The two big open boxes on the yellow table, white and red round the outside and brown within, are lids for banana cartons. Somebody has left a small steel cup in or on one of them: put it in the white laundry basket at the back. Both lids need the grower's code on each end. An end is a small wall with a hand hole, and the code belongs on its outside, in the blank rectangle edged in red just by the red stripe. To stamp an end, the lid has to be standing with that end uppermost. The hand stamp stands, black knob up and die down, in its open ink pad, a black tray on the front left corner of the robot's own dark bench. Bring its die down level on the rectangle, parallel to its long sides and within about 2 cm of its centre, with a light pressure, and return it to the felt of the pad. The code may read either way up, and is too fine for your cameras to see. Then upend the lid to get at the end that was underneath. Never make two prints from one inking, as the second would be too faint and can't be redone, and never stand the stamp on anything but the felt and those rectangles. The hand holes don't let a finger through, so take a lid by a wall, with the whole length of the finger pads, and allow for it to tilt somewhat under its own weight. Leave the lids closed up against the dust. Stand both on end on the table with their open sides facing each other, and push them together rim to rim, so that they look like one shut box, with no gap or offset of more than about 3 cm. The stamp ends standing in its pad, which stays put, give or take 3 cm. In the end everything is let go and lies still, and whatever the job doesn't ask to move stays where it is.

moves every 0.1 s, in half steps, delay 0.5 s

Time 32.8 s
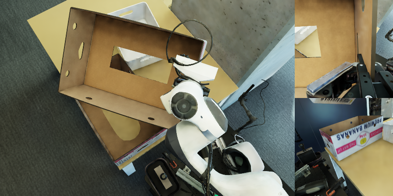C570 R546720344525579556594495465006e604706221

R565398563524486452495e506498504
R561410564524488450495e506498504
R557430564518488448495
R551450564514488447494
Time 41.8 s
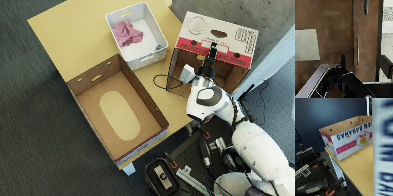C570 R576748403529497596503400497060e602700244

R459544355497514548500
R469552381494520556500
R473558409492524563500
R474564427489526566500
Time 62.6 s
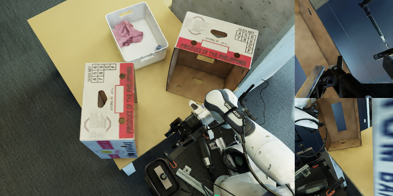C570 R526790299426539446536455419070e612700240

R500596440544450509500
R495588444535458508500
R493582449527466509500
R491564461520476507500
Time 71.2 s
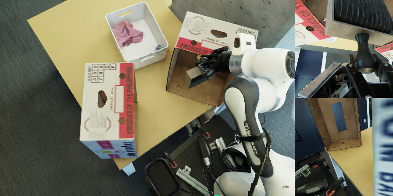C570 R551706363453574547432503427033e602705223

R574498624508558510490
R553522593505542509490
R539534568505532507490
R525530542504522505490
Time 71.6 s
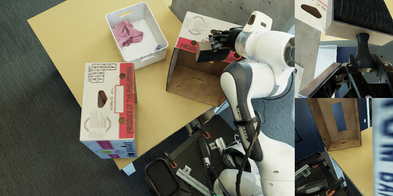C570 R564694382472570565410504456033e598703233

R518526523505518502490
R510512509504514500490
R506498500506510500490e505500490
R504488494506508500490e504500488
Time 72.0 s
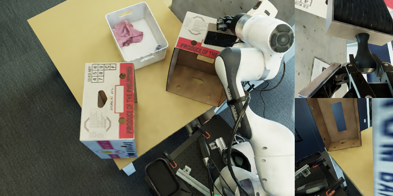C570 R575698401487569572402502481033e596701244

R504484494506508500490
R503484492506506500490
R504484494506506500490
R502488493504504500490
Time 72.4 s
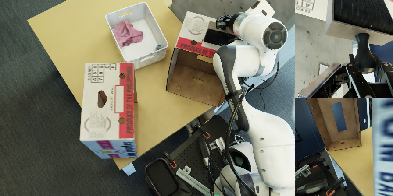C570 R577704406490569572401500487033e596700247

R502492493
R503496492
R504498494
R502500495
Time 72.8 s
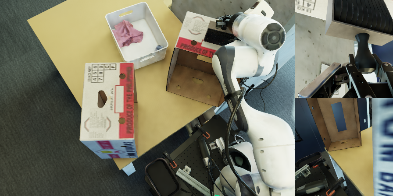C570 R577703406492568573401500489033e596700247

hold
hold
hold
hold
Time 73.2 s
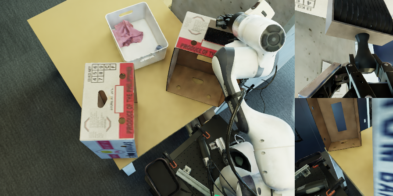C570 R577702405492567574401500490033e597700246

hold
R499520503
R498538505
R497540503
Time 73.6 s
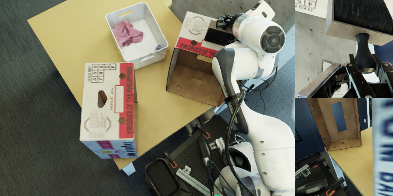C570 R578702405493567574400500490033e596701245

R496542501
R495536498
R496526495
R496522495
R496520495
R494518496
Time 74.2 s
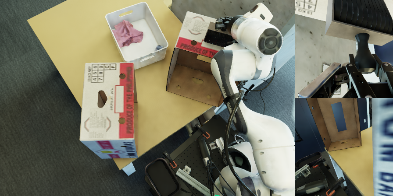C570 R578706406493567574400500490033e596701245

R494518496
R494524496
R494530496
R494530496
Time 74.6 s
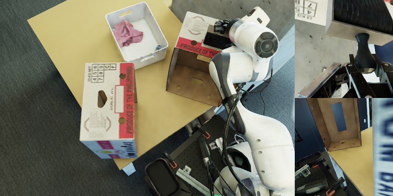C570 R578711406494567574400501491033e596701244

R495530498
R495530498494500502490
R495530498494500502490
R495530498494498502490
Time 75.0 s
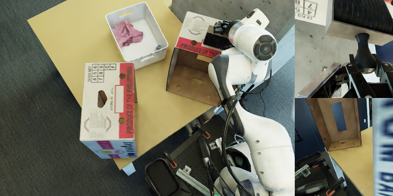C570 R578711406494566575400501491033e596701243

R493530498493498503490
R493530498493498503490
R493530498492498501490
R493530498494498500490
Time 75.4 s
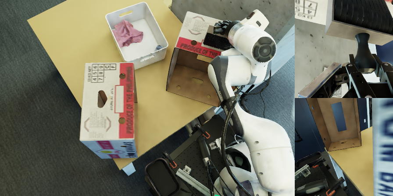C570 R578711406494565576400502491033e596701242

R493530498494498500490
R493530498494498500490
R493512498494498500490
R493494498492498501490
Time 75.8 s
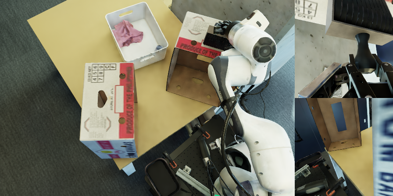C570 R578711406494565576400501492033e595701242

R493458498492498501490
R493422498492498501490
R475384473494486500490
R460356451495476498490
R436378413494458496490
R416410383492442495490
R407460360491432493490
R407494349490426491490
R412530350491424493490e544514425
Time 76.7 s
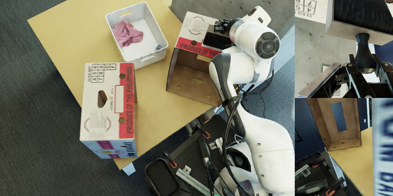C570 R576704403493567574401501490033e596701242

R417558354491424493490e550516425
R425584362492424495490
R429598367492424497490
R434606373495426498490
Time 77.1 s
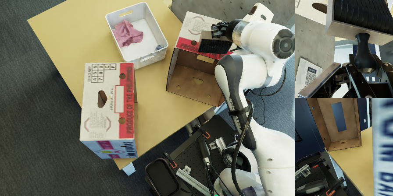C570 R564694387477571567406502465033e598702237

R436608375496426501490
R439610376497428503490
R441610375498428505490
R445610375498430505490
